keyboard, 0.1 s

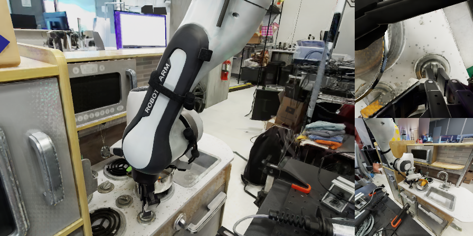R -65 458 458, 0 100 -1, 41 -1 -91, 8. Camera 552, 2 37 93, 100 -4 0

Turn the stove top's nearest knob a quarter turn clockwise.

> e10 x8
